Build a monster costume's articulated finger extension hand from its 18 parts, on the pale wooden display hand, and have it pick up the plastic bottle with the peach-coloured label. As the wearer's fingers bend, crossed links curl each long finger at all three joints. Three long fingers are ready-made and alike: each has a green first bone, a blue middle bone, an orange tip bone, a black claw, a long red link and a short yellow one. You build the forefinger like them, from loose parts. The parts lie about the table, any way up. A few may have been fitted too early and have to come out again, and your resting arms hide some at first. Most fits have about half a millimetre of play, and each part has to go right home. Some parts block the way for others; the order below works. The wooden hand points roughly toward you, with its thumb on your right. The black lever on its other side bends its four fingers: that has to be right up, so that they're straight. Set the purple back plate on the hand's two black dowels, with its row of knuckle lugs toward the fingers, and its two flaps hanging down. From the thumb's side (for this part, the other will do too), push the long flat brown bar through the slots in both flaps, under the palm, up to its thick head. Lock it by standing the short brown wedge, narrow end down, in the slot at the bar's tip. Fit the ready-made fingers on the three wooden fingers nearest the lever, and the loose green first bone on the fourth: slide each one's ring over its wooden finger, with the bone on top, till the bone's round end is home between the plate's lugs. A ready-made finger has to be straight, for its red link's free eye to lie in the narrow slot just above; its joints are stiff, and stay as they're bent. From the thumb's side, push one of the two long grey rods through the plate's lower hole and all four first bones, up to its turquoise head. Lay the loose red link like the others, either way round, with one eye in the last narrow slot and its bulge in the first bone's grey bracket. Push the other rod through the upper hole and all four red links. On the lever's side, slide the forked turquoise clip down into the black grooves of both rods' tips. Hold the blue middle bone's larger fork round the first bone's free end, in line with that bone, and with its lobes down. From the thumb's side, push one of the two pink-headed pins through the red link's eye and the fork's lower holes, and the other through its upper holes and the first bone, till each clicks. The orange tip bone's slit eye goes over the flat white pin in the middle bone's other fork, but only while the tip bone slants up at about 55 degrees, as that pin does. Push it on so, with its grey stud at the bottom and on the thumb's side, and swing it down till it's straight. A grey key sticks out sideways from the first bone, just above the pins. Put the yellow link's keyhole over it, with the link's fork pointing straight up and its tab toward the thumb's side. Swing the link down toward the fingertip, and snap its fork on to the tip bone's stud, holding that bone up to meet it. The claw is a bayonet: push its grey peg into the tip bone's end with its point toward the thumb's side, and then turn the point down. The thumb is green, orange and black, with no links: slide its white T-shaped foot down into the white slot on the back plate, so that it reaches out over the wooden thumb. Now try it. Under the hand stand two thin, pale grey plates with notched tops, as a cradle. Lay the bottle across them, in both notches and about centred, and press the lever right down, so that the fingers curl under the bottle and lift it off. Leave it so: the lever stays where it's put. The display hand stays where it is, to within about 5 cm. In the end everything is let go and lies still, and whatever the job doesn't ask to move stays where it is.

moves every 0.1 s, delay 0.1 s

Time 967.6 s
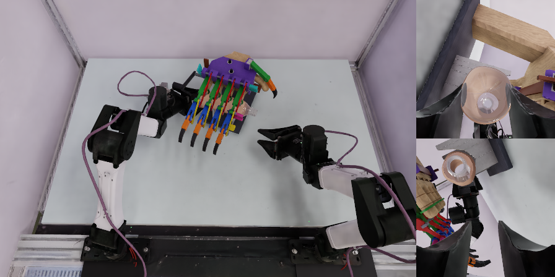C559 R536713378447541574499587451034 L490719422569526567505405532050

L502496504503498500490
L501498504502498500490
L501499503
L502498503
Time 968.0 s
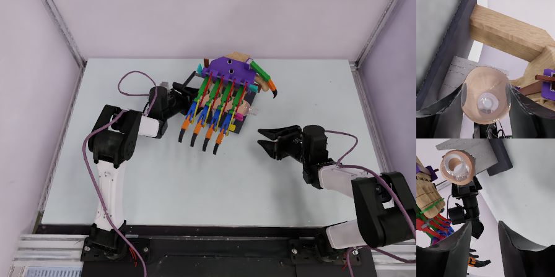C559 R536713378447541574499587451034 L490719422569525568504405531050

L502497503
L501497503
L501497503
L501498502
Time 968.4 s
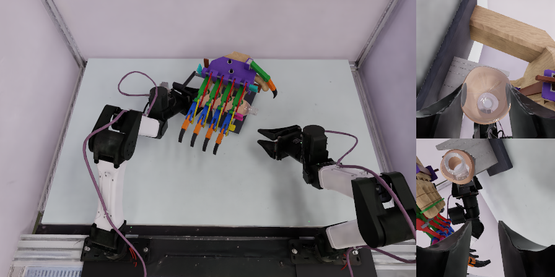C559 R536713378447541574499587451034 L490719423568525569504405530050

L501498502
L501498501
hold
hold
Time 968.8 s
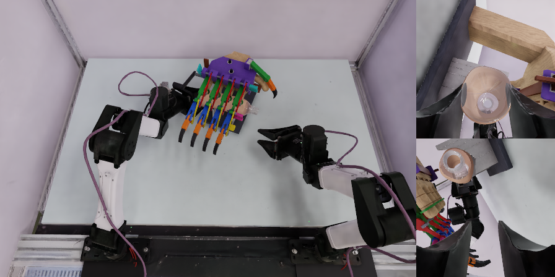C559 R536713378447541574499587451034 L491719423568524569504405530050

hold
L501501500
L501504500
L501504500
L501504500
L501504500
L500504500
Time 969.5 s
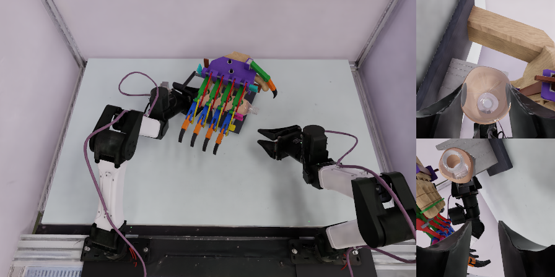C559 R536713378447541574499587451034 L491719423568523569503404529050

L500504500
L500504500
L500504500
L500504500
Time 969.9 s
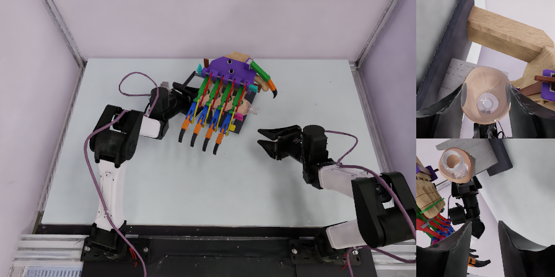C559 R536713378447541574499587451034 L491719423568523570503404529050

L500504500
L500503500
L500503500
L500503500
L500503500
L500503500
L500503500
L500503500
L500503500
L500503500
L500503500
L500502500
L499501500
L499501500500499500524
L499501500500499500524
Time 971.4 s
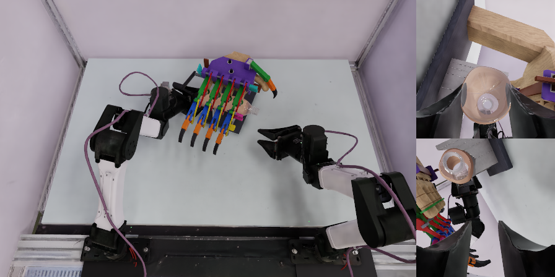C559 R536713378447541574499587451034 L491719423568523569503404529050

L499501500500500500522
L500496499
L500489500503500499500
L500487500504500499500
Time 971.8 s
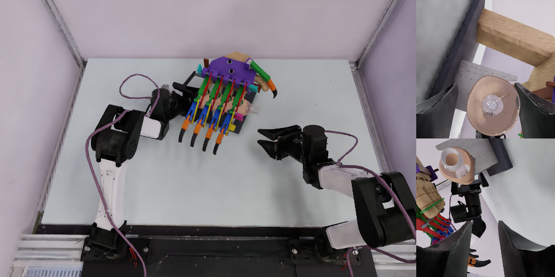C559 R536713378447541574499587451034 L491723423567527569504406533072

L500487500504500499500
L500488500504500499500
L500488500504500499500
L500488500504500499500
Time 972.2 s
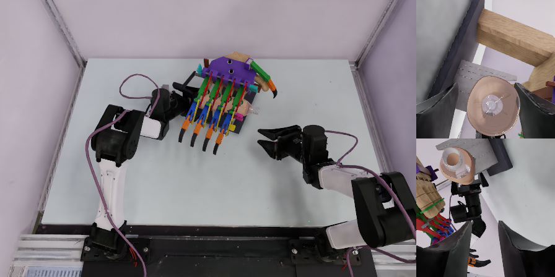C559 R536713378447541574499587451034 L491722423567527569504405532072

L500490500503500499500
L500491500
L500493499
L500494499
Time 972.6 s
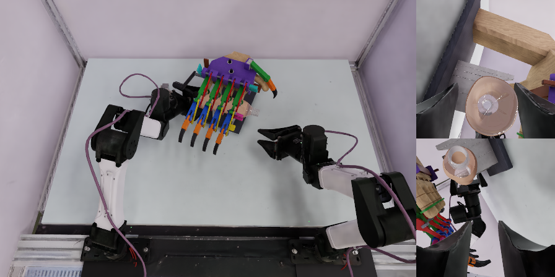C559 R536713378447541574499587451034 L491721423567525570503405530072

L500496499
hold
L500502499
L500503499
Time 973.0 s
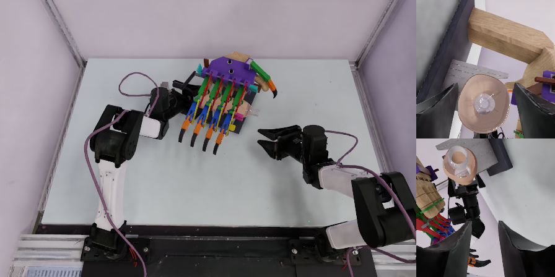C559 R536713378447541574499587451034 L491719423567523570503404529072

L500503500
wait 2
L489502502
L478503504
L468503505
L460503506
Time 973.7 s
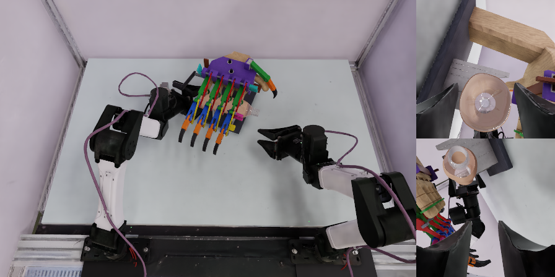C559 R536713378447541574499587451034 L490719423568524570503404529072

L456499502498500502500
L457495495497501503500
L453490487495501505500
L447485483493501506500
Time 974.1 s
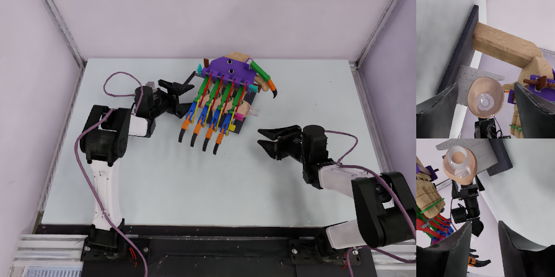C559 R536713378447541574499587451034 L476719425565525571503405530072

L450482482489499509490
L456482481485498511490
L472482477480498513476
L484483474476497515482
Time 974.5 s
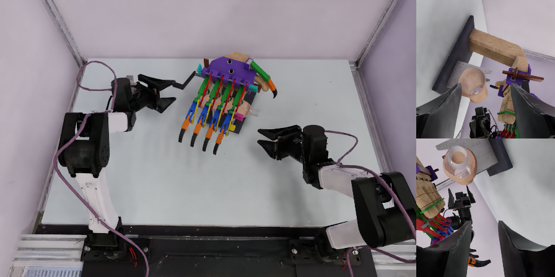C559 R536713378447541574499587451034 L461708422560532573509406534060

L489481477474495516470
L488480479473493518481
L488481477472492518471
L489485474470492519482
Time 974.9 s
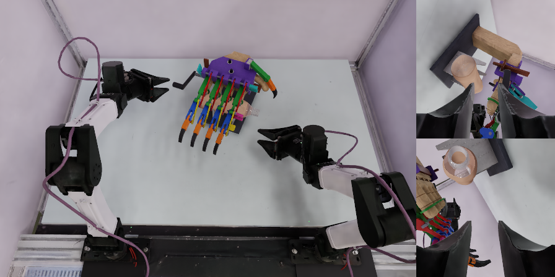C559 R536713378447541574499587451034 L458694418551550570520414547026

L490483469466491520488
L491478466464490522500
L503485464466490521500
L513505463466491520500
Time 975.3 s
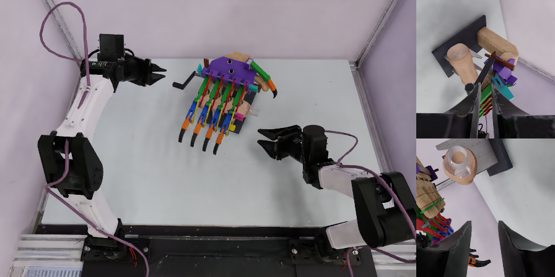C559 R536713378447541574499587451034 L458675414536567564529426561011

L517531464465491516500
L515539470467491514500
L503535479475491510500
L494528486482492507500
